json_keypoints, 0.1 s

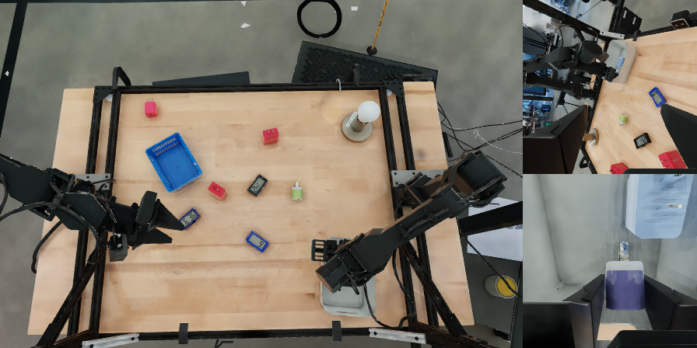R -158 -241 45, 2 -1 -100, 11 99 -1, 29. L -118 160 297, -24 -85 -47, -28 52 -80, 65. Camera -185 -17 996, 26 -1 -97, -2 -100 1
{"right": {"points": [-160.3, -240.4, 165.4, -160.5, -266.0, 45.6, -155.2, -216.9, 45.2]}, "left": {"points": [-89.5, 262.0, 353.4, -130.4, 182.4, 262.8, -106.1, 137.7, 331.4]}}

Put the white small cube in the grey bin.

{"right": {"points": [-160.5, -240.2, 162.3, -161.4, -273.6, 42.6, -154.6, -209.4, 42.1]}, "left": {"points": [-89.5, 261.9, 353.4, -130.6, 182.5, 262.4, -106.0, 137.4, 331.5]}}
